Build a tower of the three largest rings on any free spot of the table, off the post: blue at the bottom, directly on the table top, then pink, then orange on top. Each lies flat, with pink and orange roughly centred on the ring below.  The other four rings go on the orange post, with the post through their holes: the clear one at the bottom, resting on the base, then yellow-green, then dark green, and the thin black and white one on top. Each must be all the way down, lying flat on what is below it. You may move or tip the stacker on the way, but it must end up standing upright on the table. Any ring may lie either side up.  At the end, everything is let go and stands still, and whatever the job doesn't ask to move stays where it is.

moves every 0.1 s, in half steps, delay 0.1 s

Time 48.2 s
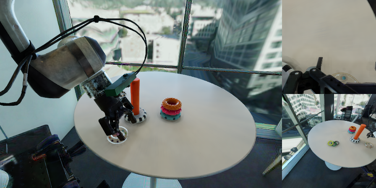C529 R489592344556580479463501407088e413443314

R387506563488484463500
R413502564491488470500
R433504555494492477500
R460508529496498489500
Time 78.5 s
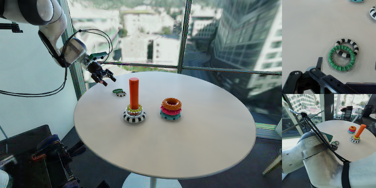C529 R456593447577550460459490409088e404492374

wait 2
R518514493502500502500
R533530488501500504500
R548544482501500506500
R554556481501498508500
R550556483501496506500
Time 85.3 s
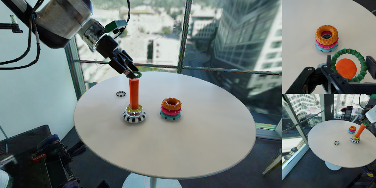C529 R495552382573568488483500401061e398439308

R501502504
R501502504
R502504502
R504502503
R504502503
R504502503
R502502502
R503514505
R503524507
R503536507
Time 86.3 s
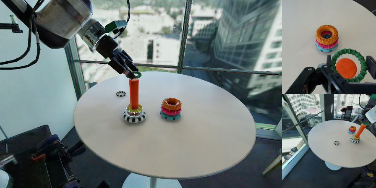C529 R495553382573568488483500401061e398439309

R503542507
R505562507
R505580505
R505606505
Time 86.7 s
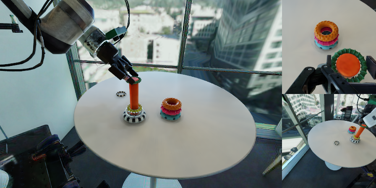C529 R494559382573568488483500401061e402440312

R505626507
R504628509
R506622511
R508598512
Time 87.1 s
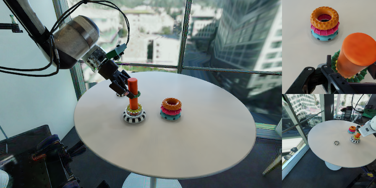C529 R494576381573568488484500401061e409444321

R510576514
R510544514
R510520512
R508506510
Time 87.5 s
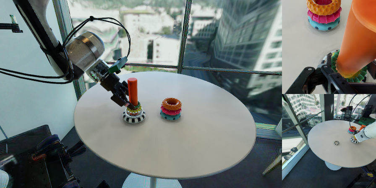C529 R494587382572568488483500401061e416448328

R507498507
R505498505
R504498503
hold
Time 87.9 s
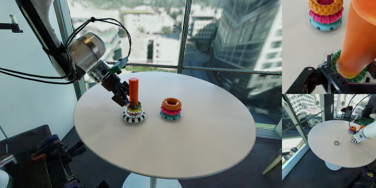C529 R494587383572568488483500401061e417449329

hold
R502502500500500500527
R502502500500500500527
R500502500500500500527
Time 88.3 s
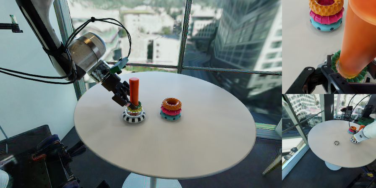C529 R495587383572568488483500401064e417449329

R500502500500500500520
R498502500500500500512
hold
hold
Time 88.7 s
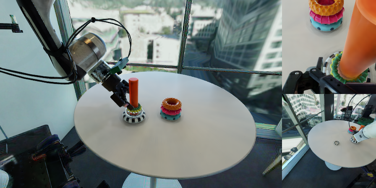C529 R495588383572568488483500401088e417449329

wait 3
R475490502
R450480507
R419474530
R394468546
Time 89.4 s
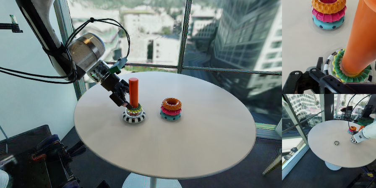C529 R492588385572568489485501401088e416449330

R396478581
R408494607496504497500
R424510629494504499500
R438526643494506501500
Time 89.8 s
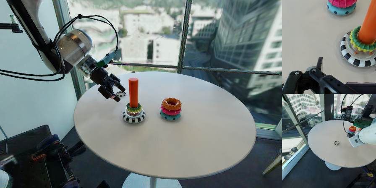C529 R478585399573568492486503401088e412450334

R445540649491506503500
R448548651489504502500
R453548638489504502500
R457544624489504504500
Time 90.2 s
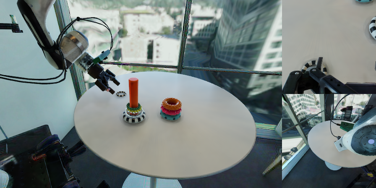C529 R468589421574567492485505401088e412457345

R467534596491506504500
R474526575491506504500
R484516542491504504500
R491508519489504504500
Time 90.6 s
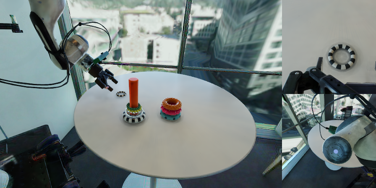C529 R463594437574567492485505401088e413466356

R494502501489504504500
R495498493489504504500
R492496490491504504500
R492496490491504504500
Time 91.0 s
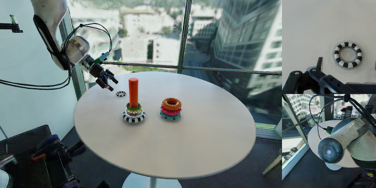C529 R464595439574567491485504401088e413469358

R491496492493502505500
R495498495495502503500
R499500496
R503500496
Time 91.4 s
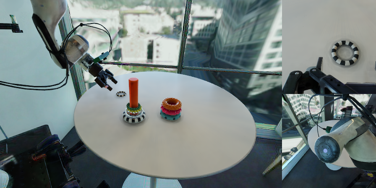C529 R462594438572568488483501401088e413469358

hold
hold
hold
hold
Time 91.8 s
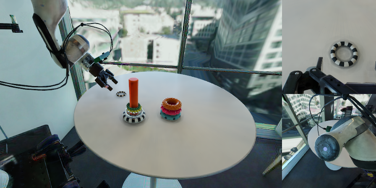C529 R463594438572568488483500401088e413469358

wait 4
R517516497
R533530496
R550544495
R560552496
R554552504
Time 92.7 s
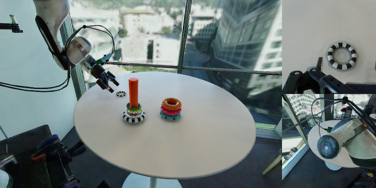C529 R466597436572568485481499402088e415470358

R545548508504494499500
R530532514504494499500
R518516515505494497500
R509506518505494497500
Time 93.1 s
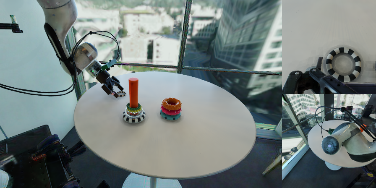C529 R471604434571569485481497402088e418474360

R507500518505494497500
R507498516505494497500
R505500515505494497500
R506500511505496497500
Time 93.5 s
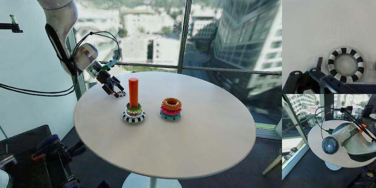C529 R472604435571569486482498402088e418475360

R505502507
hold
hold
hold
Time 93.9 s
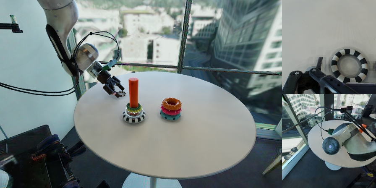C529 R473604437572568488484499401088e418475361

hold
hold
hold
hold
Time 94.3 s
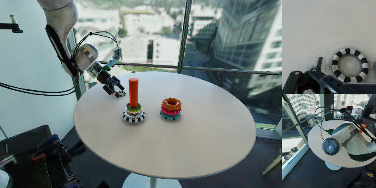C529 R472604437572568488484500401088e418475361

R500500498500500502460
R498500498500500502460
R498500498500500502460
R498500498500500502460
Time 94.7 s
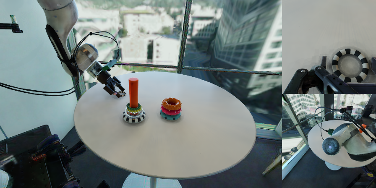C529 R473604437572568488484500401072e418475361

R498500498500500502460
R499502496500500502460
R499502496500500502460
R499502496500500502460
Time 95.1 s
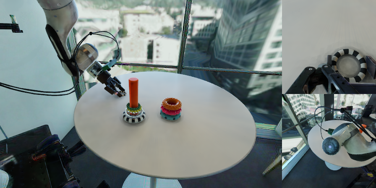C529 R473604437573568488484500401060e418475361

R499502496
R499502496
R499502496
R499502496
R499476496
R499448496
R504404480
R504364464
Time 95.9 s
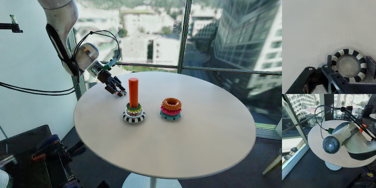C529 R474602437572568489484501401060e418473359

R508334443
R511320425
R512320409
R512326399
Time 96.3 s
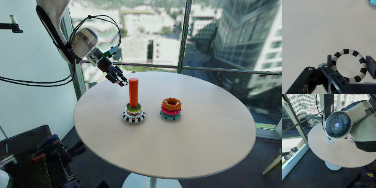C529 R477582433572568489483502401060e415462349

R514338389
R517350381
R522372366
R529390351
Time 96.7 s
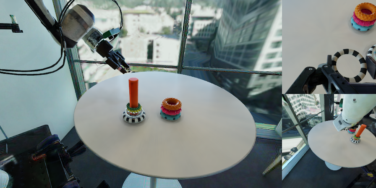C529 R483560421572568489483502401060e409449333

R533426341
R536456336
R531490349
R528510365
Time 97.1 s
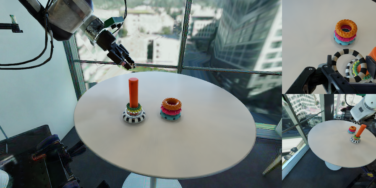C529 R490550400572569488482501402060e402442318

R521516396
R516516420
R508504453
R503494474
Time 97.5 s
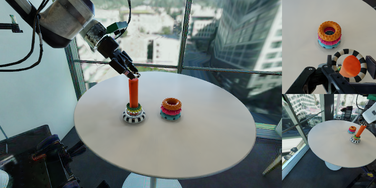C529 R494554385570570488483500401060e400440311

R500486490
R501484496501500494490
R503482496501502494490
R503484496501502494490
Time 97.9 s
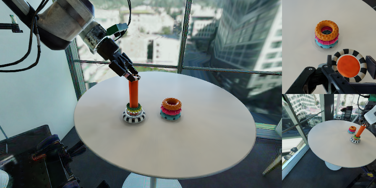C529 R494555383570570488484499401060e399440310

R501486496
R501490496
R499494496
R499496496
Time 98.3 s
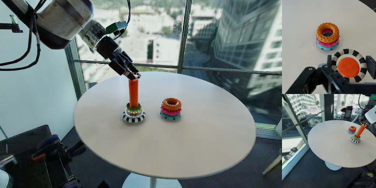C529 R494553383572569489484501401060e398439309

hold
hold
hold
hold
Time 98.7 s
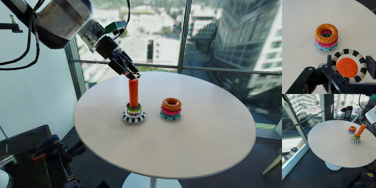C529 R494553382572568488483500401060e398439309

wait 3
R504510503
R503520505
R503532505
R503544505
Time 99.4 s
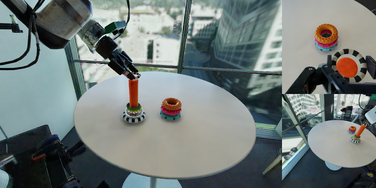C529 R494553382572568488483501402060e398440309

R503566505
R503584507
R503612509
R501632508
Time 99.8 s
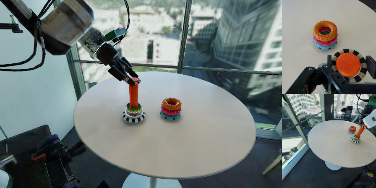C529 R494560382573567487482500402060e402441313

R502634511
R503630515
R507606519503498505490
R508586522503498505490
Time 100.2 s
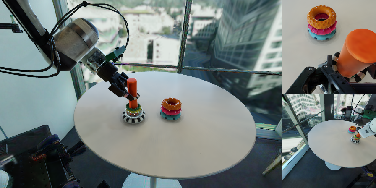C529 R493577380573567486482499402060e410444321

R508558522
R509536520
R507522518
R506516513
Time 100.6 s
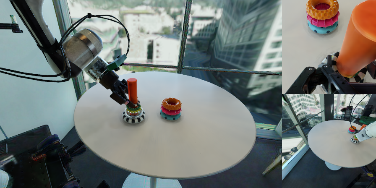C529 R494584381573567487483500402060e415447326

R504514511
R504514511
R504514511
R503512509
